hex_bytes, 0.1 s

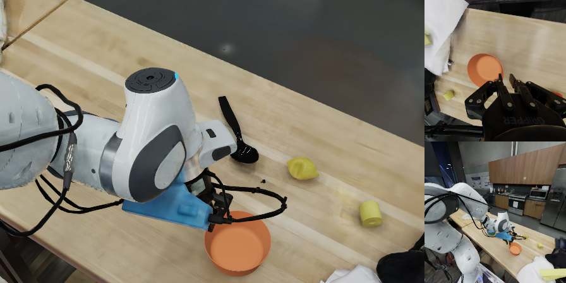R -16 829 465, 19 98 -9, -91 21 36, 27. Camera 897, 0 79 62, 100 0 0

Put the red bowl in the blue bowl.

8017FF80D800800800B3B
